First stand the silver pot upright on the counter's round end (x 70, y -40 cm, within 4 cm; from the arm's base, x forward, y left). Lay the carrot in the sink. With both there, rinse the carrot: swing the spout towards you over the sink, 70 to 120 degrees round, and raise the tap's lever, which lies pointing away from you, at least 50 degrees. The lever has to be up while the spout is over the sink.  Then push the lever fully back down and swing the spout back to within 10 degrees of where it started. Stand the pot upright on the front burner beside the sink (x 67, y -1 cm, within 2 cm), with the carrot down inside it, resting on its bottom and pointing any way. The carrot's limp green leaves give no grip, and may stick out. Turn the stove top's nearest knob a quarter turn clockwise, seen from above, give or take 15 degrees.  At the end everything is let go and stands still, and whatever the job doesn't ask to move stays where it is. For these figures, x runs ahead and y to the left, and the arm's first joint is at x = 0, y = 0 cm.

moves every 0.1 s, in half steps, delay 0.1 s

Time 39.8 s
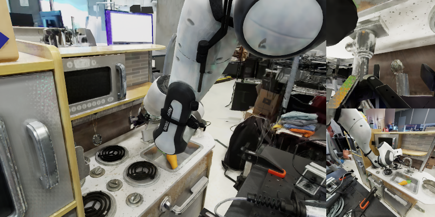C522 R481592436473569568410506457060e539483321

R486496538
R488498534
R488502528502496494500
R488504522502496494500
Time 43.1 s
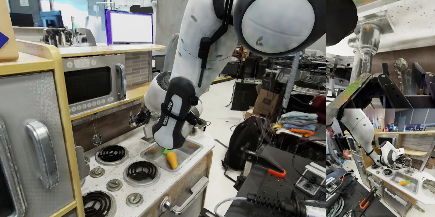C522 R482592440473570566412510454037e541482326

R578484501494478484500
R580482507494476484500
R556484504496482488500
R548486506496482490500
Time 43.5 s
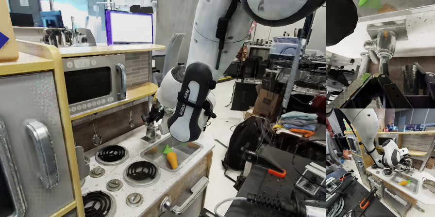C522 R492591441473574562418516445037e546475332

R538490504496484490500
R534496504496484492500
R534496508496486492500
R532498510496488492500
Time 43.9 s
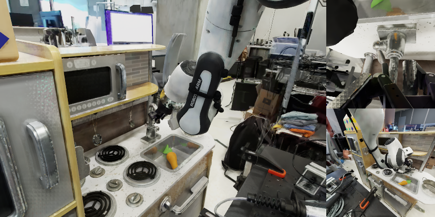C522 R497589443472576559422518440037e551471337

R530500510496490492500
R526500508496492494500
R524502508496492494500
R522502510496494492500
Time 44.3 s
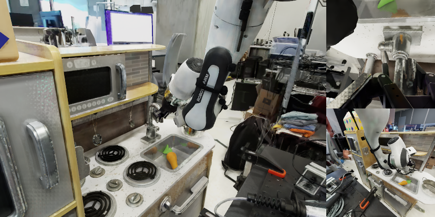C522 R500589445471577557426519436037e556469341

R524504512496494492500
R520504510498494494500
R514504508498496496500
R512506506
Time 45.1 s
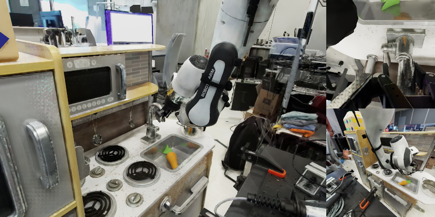C522 R502588446471579555429520433037e560467344

R506504506
R502502504
hold
hold
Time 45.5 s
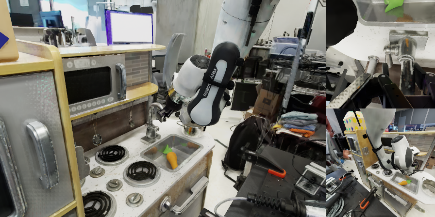C522 R504589446471579554430521432037e561467345

hold
hold
hold
hold
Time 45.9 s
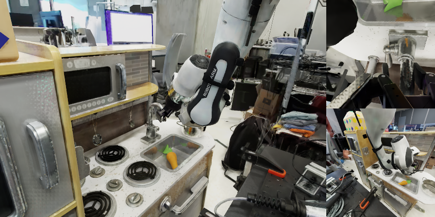C522 R503589446471579554429520433037e561467344

hold
R502486482
R506470466
R526448450502496496500
R547428438504494492500
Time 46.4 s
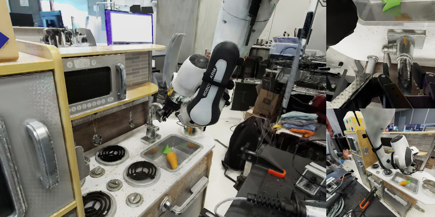C522 R503588445471579554429520432037e560466344

R576434459504490482500
R596446485504484476500
R602460507504480472500
R608472525506476468500
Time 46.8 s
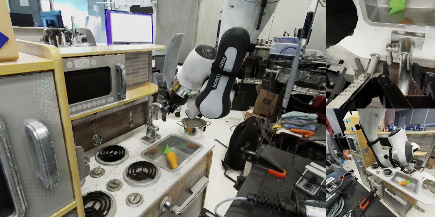C522 R510581442474580555434527430037e560458340

R606476533506474466500
R598480531504474468500
R574488545510470468500
R550496558514464468500
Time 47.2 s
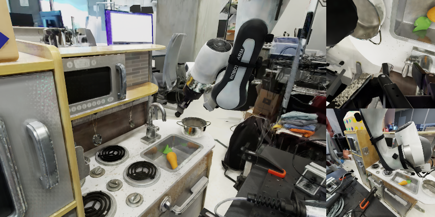C522 R525578449481582555447538424037e567454344

R507510568520460472500
R473524576524460478500
R455534574524464484500
R441544576526464486500
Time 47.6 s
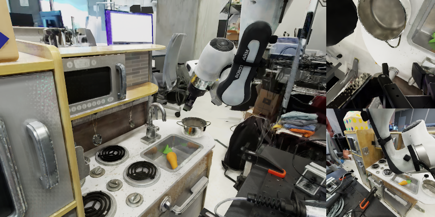C522 R528578457483580558465550421037e569458347

R435546581530464488500
R435542577530464490500
R431540581532464488500
R427540583532464488500
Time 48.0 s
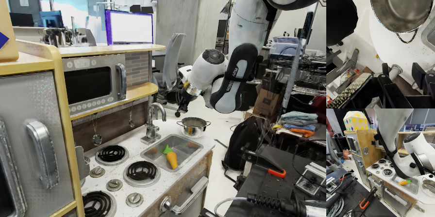C522 R522584467480575563479560423037e566471350

R429534581532466490500
R427538579532464488500
R427544581532462486500
R439538571528466488500
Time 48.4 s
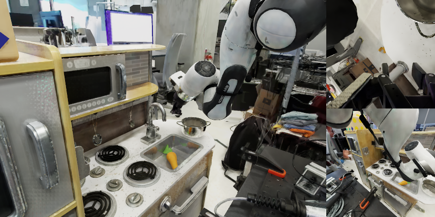C522 R514589476476568569495570429037e567487353

R446544546518460488500
R454546528510454486500
R466546508502448484500e586614513
R480546496498444484500e574590509
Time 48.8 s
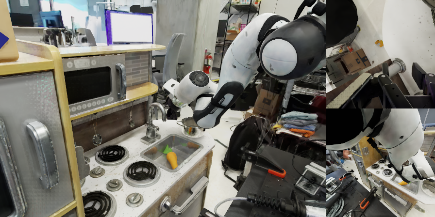C522 R506597480469568567512573432037e576503357

R488552482494440484500e564572505
R488560468492436484500e554560504
R482564456490432486500
R478564452492436490500
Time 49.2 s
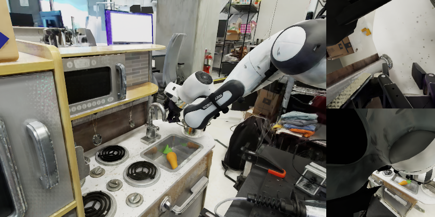C522 R506602479462574556533567434037e586511359

R476554454494446494500
R472548460496460498500
R470542464498472500500
R464538466498478502500
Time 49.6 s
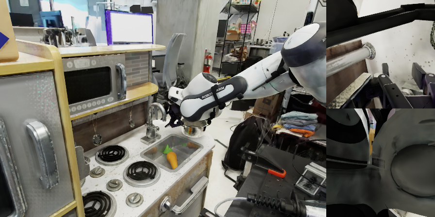C522 R505608474454578542551562441037e590515359

R464530470500484502500
R462524476502488502500
R462520478502492500500
R464520480
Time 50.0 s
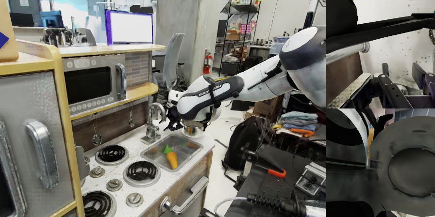C522 R503611472450578538554562443037e589517358

R464520482
R472518484
R476514486
R482512490504496498500
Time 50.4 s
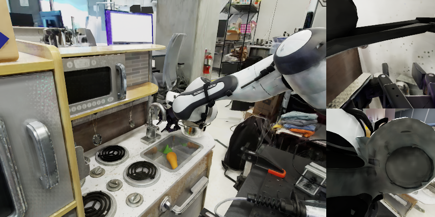C522 R500613470450578537554562443037e585518356

R486510492
R488512492
R486512490
R486510490
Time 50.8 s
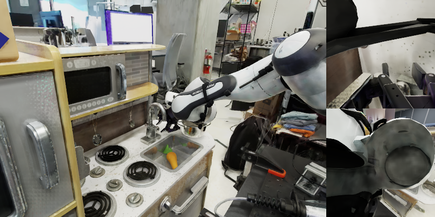C522 R500613470450578537555562443037e584518356

R488508492
R496504498
hold
R504500504
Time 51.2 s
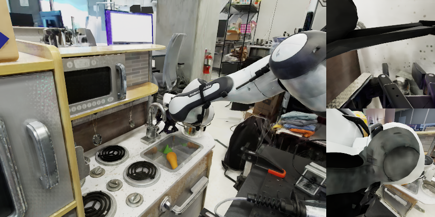C522 R498614469450578537556562445037e583519355

R504498504
hold
hold
hold
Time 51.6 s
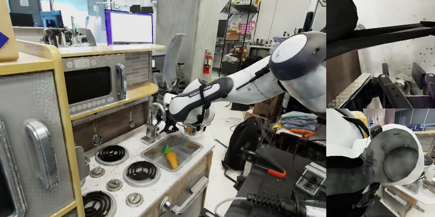C522 R498614469450578538556562445037e582520354

hold
R494500494
R490500492
R484500488
R480500484500498500500
R482502486
R488502488
R490502490
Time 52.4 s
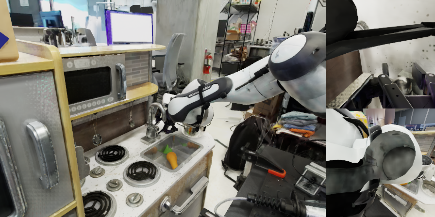C522 R497614469450578538556563446037e582520354

R490502490
R490502490
R490502490
R490502490
R490502490
R490502490
R490500486
R488496482
R488492480496500502500
R488488476494500502500
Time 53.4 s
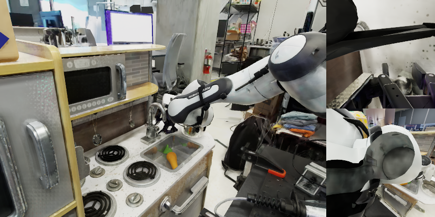C522 R497614469450577539555564446037e582519354

R490486474490502504500
R492484472488502504500
R494484470486502504500
R496484470484502506500e518438528
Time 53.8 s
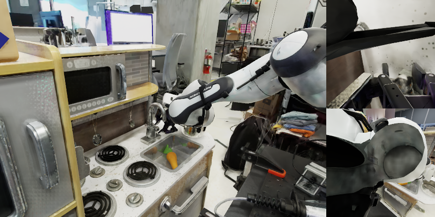C522 R497613468450577540552564443037e584517356

R498486468484504506500e518438526
R500486468484504506500
R502488466486502504500
R504490466486502504500
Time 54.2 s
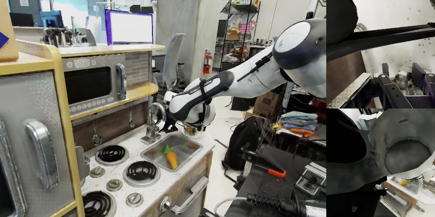C522 R498612467449577538547563438037e585512358

R504492464486504506500
R504494464484504506500
R502496466486502504500
R498494470488500502500
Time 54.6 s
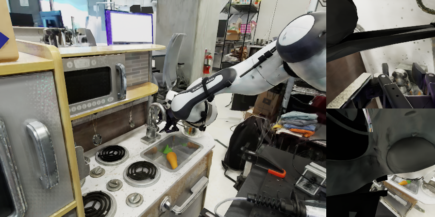C522 R499611466448577537544561434037e587509360

R496492474492498502500
R494492476492498502500
R492492478494498502500
R492492478494498502500
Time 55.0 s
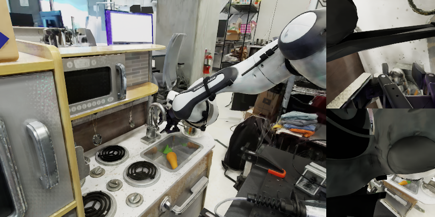C522 R500611465448577537543561433037e588508360

R490492478494498500500
R490492478492498500500
R490492478492496500500
R490492480494496500500
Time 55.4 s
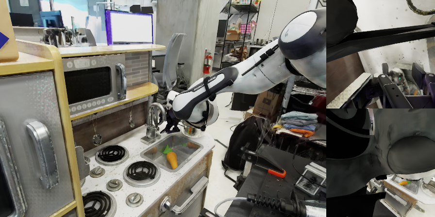C522 R500611465448577537542561433037e588508361

R490492480494496500500
R488492484496494498500
R484492488498492498500
R482494492500490496500
R480494498502488494500
R476496500504486492500
R472498504506486492500
R470500506508486492500
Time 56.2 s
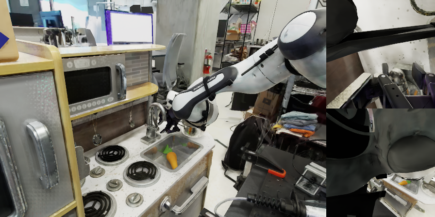C522 R500611465448578536545561434037e588508360

R470504506510484494500
R470508506510484494500
R470510506510486494500e462540474
R474514504510486494500e464540472
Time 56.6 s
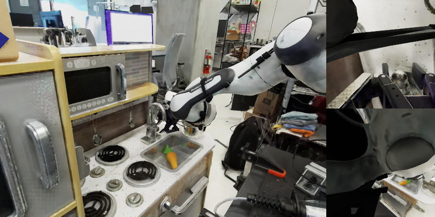C522 R499612467449578537549561438037e586510359

R476516500508486494500
R480518498506488494500
R484520494502490496500
R484516492500492498500
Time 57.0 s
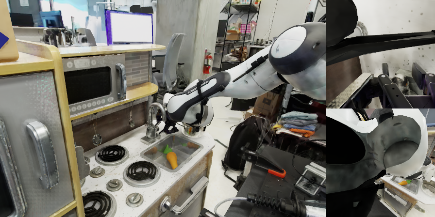C522 R498614468450578539554563444037e582514356

R488518490500494500500
R490522488
R490520488
R488516490
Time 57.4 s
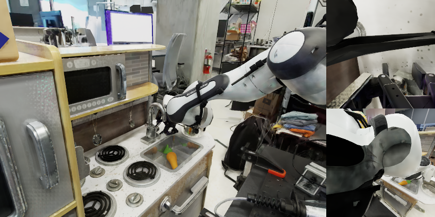C522 R498615468451578539555563445037e582517355

R488512490
R488512490
R488510490496496500500
R488510490496496500500
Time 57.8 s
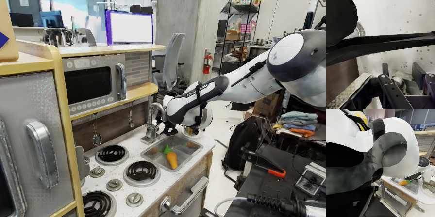C522 R498616468451577540555563445037e581518355

R490510490496494500500
R490510490496494500500
R490510490496494500500
R500506496496496502500
